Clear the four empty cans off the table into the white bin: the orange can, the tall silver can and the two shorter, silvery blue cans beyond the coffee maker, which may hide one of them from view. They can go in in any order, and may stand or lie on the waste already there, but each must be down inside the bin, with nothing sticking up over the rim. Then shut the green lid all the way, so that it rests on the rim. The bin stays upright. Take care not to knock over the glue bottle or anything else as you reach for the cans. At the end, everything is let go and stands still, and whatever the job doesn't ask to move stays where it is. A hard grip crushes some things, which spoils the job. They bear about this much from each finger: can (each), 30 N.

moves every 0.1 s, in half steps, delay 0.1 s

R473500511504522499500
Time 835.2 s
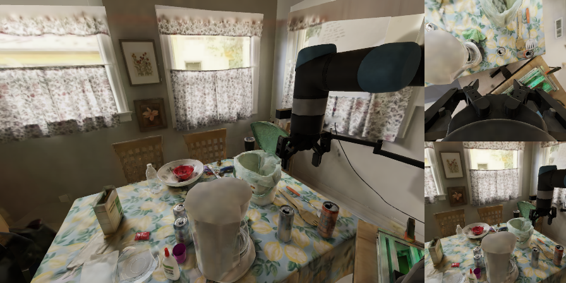C521 R560566355502600500599498512085

R447500522508544500500
R406500538513576498500
R389500545513592497500
R373502550514604491500
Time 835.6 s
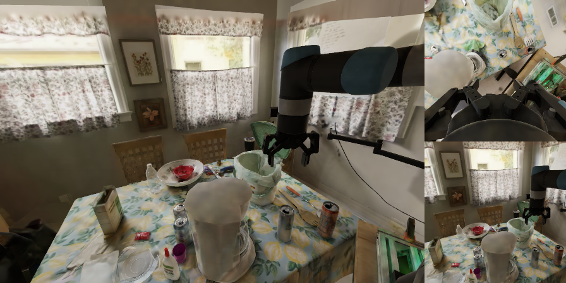C521 R546565361503600505596498474085

R375506550515604489500
R376508548513604486500
R376510546511604486500
R377512544508604483500
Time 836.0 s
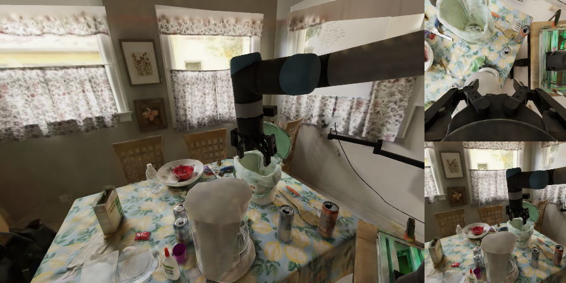C521 R524566370515599507559497419085

R377516544506604481500
R379524543502604480500
R379530541500604480500
R382542537496602479500
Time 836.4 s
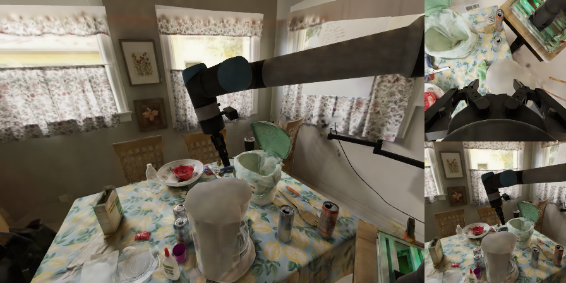C521 R498569379529595492488496401085

R383548533495602476500
R386570528488602477500
R387584524486602477500
R399608516480594478500
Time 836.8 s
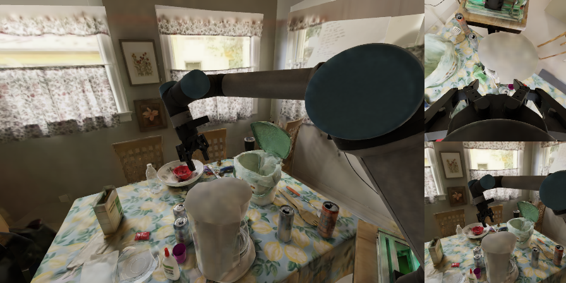C521 R477582384528590466430495429085

R406622509478586477500
R422636500476570479500
R429642498475558481500
R447644491475540485500
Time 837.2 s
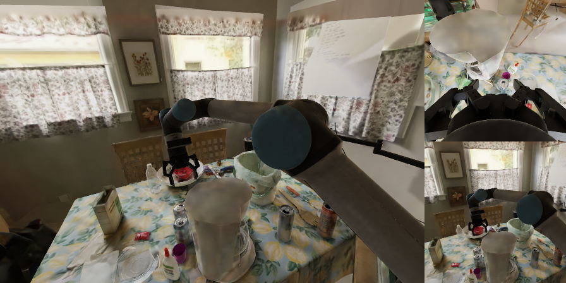C521 R462605385519580443406498465085

R456646487476530487500
R477620481485516493500
R489596482493508494500
R503550486
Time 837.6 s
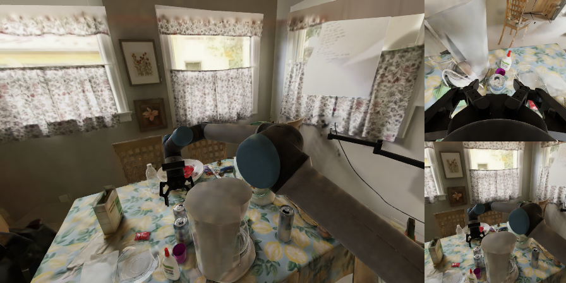C521 R458625382516574435403500475085

R502522492
R503506496
R503504496
R503504496
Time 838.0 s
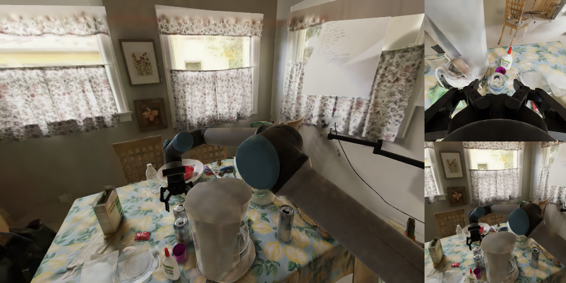C521 R458626382517574435403500475085

R502504498
R500500500
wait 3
R498524489
R496546481498500502500
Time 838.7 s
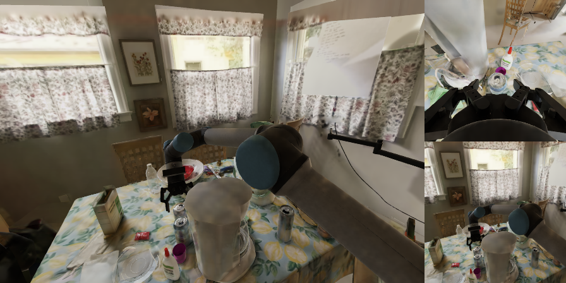C521 R458627381517574435403500475085

R497562475
R499562475
R502550480
R503538486
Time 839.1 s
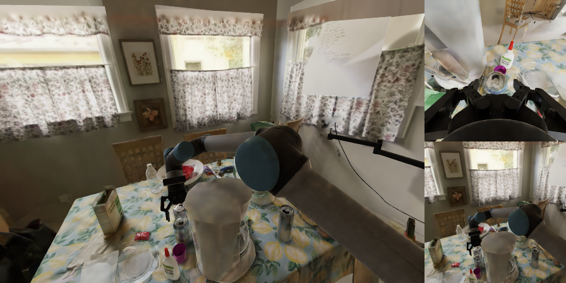C521 R458638377516573434403499475085

R501520494500500500477
R501512496500500500477
R500506498500500500478
R500504498500500498492
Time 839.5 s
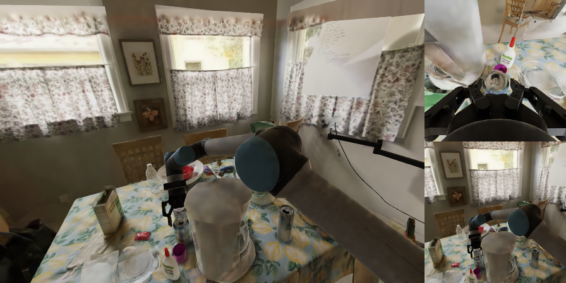C521 R458640377516574434403499475063

R500502498
hold
hold
hold
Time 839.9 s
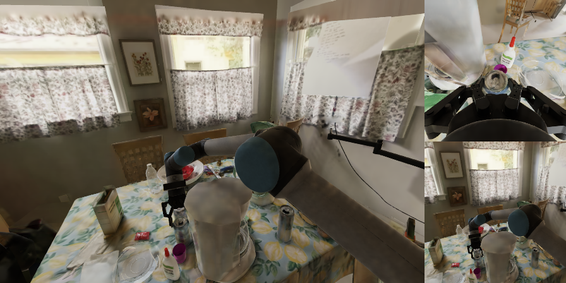C521 R458640376517574434403500475063

R500470500
R500438500
R500388500
R500362502
R500342508502504502500
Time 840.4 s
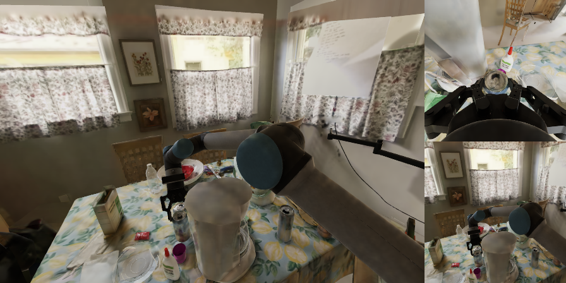C521 R458621376517573434403501475063

R503340515503506505500
R515346538507514506500
R527354559509518508500
R562384578511510506500
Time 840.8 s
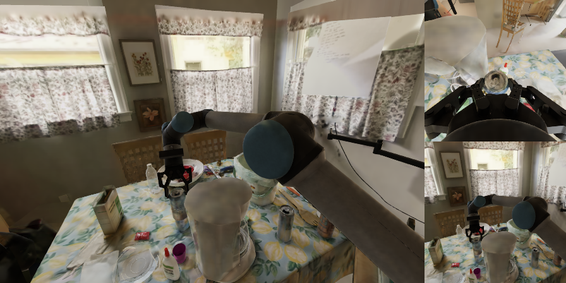C521 R461599381511575435402499482063

R589406584511498506500
R619434579508478502500
R630448573506466501500
R639460569503448496500
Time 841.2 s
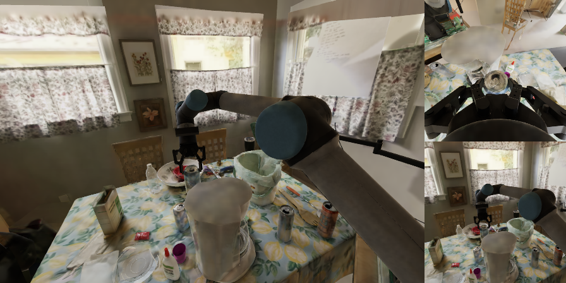C521 R479586395516578440404498473063

R641464568503440496500
R638466573500426492500
R637470577500418490500
R630472592501406486500
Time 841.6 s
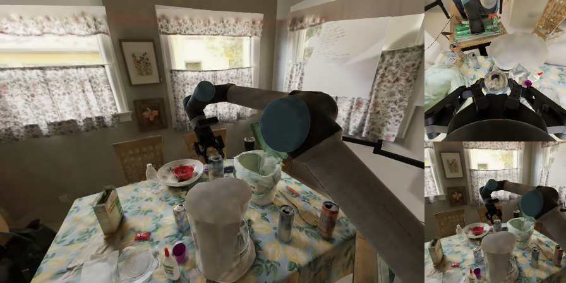C521 R504581408544577453425503434063

R627478597501400484500
R617484608504394482500
R609488608506390481500
R598496612508388481500
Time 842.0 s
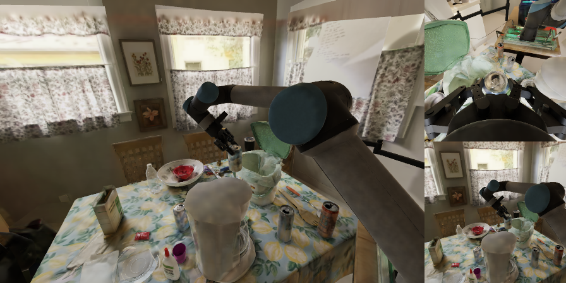C521 R528579430572570501491510401063

R584502607509394484500
R557500571506430489500
R542504562507442493500
R532502545507456495500
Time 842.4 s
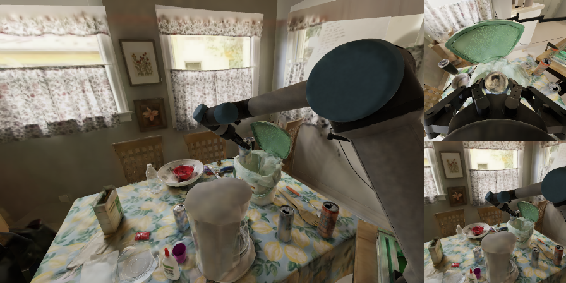C521 R537581442569564534533513407063

R539510557507444493500
R537502548509452494500
R539506551509448494500
R537504548509450494500
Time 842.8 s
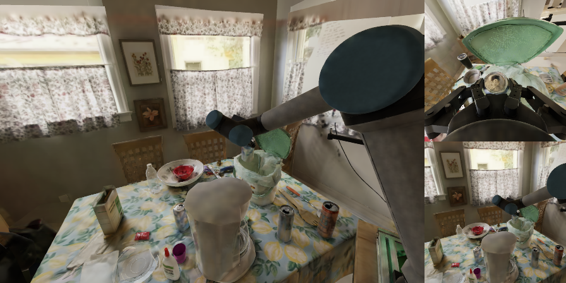C521 R545583453553559561566516427063

R524502533505466495500
R513498515502486498500
R502496500
hold
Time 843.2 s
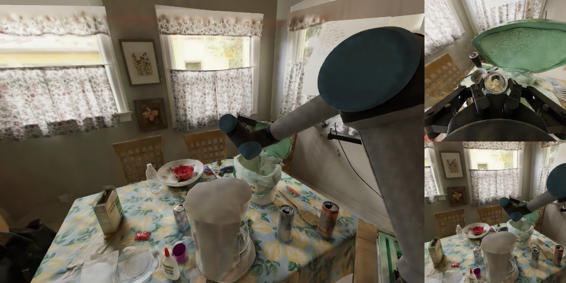C521 R547584456547557567574516434063

R502496500
R502496500
R502496500
hold
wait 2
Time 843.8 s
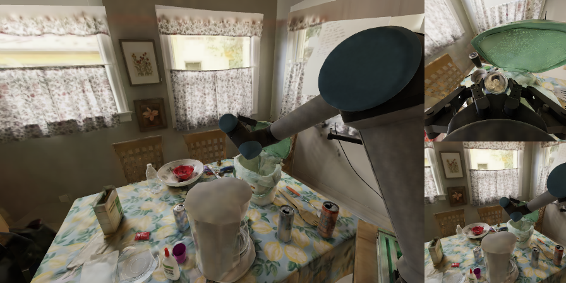C521 R547584456547557567573517434063

hold
R507526506498502502500
R512554513495504505500
R515582515491504506500
R513590515491504506500
R513594515489504506500
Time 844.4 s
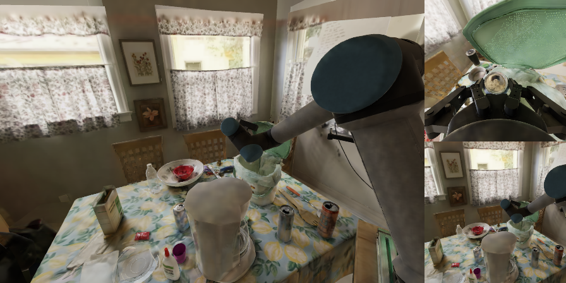C521 R549596459546562563571516432063

R513596515489504506500
R513596515486502507500
R513596515488502508500
R513594517486502507500
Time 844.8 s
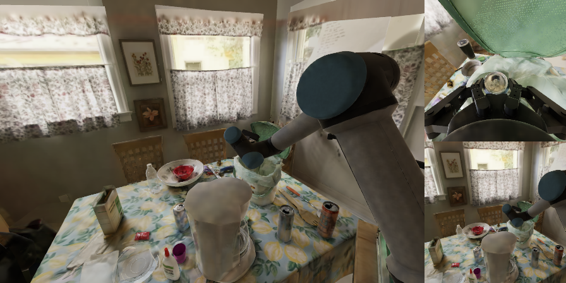C521 R552612461544569558569514430063

R513594517487500505500
R509578516489500504500
R508564512491500502500
R504548511493500503500
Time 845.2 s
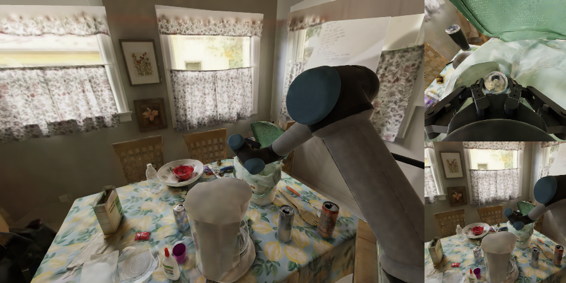C521 R554625464542573553569512429063

R504546509493498503500
R501530506
R501516504
R500506502500500500507
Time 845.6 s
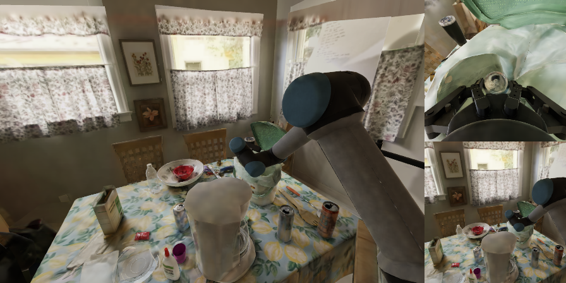C521 R554629465541575552569511429063

R500506502500500500507
R498506502500500500507
R500506500
R500504500
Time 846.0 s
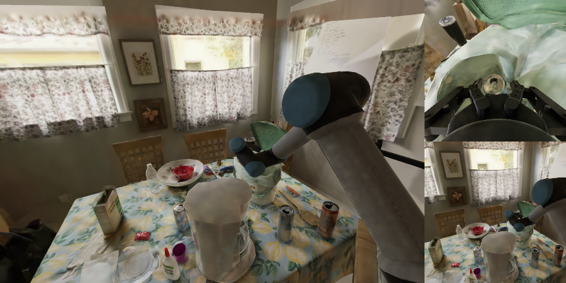C521 R554629465541575552569511429069

hold
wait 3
R495470493504502499500
R491438486509502496500
R482394476514502493500
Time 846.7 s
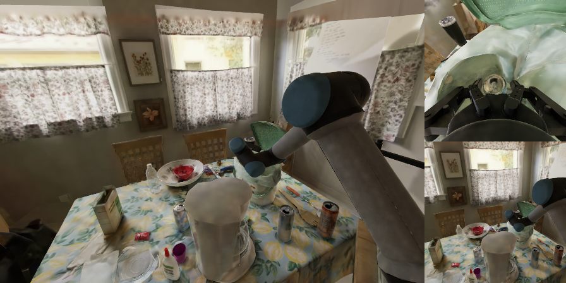C521 R553625464542573553569512429069

R477374471516500491500
R448384455511506494500
R420408441504512499500
R390442427497518505500
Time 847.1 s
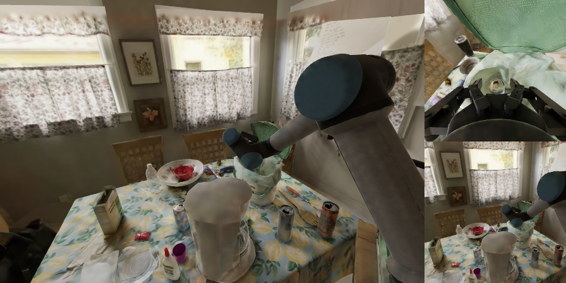C521 R543605455548568555566514426069

R380456420492520511500
R372476417489522512516
R370480418489522514516
R370492418489522514515
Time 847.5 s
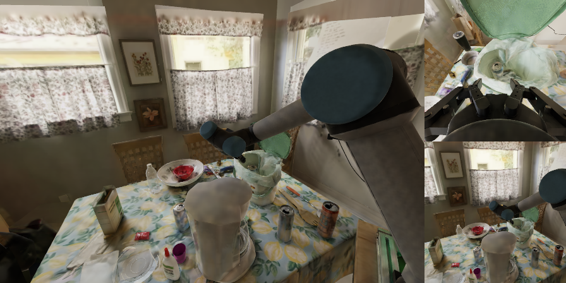C521 R523602442549574545556512418081

R370498418487522516500
R370508418487522516500
R369510420487522516500
R370518418487520516500
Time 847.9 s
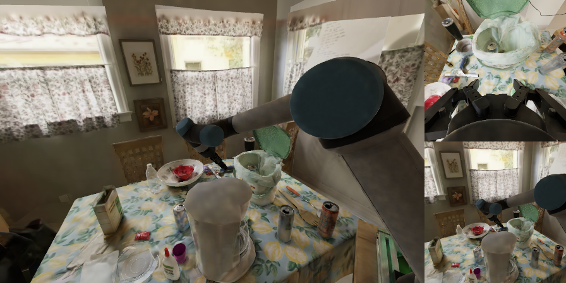C521 R499603427547582532543510410085

R372520419487520516500
R372526419487520516500
R371528421487522516500
R374538419486520518500
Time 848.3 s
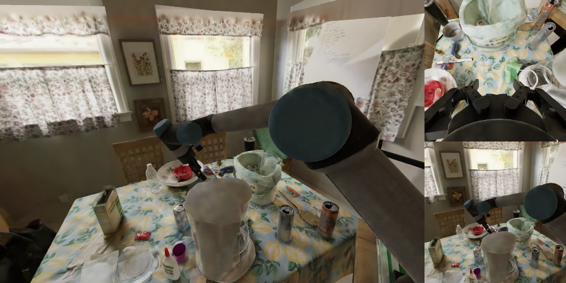C521 R473608411541590516528505404085

R376546419486520518500
R392566429489518516500
R405580438491516514500
R447582461494510509500
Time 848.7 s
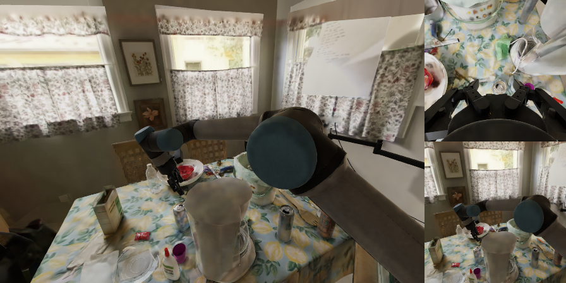C521 R454620399533594506517500402085

R476574479497504504500
R499544496
R500520498
hold
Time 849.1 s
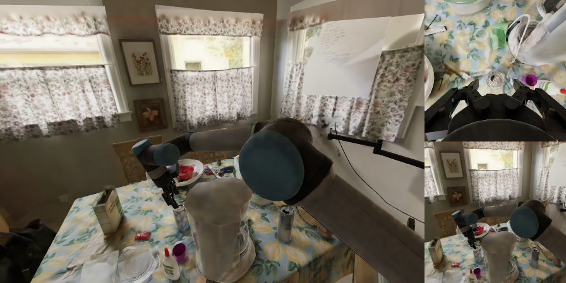C521 R452627397532595505516500401085

hold
R502526498
R504550499
R508566502
R510564502
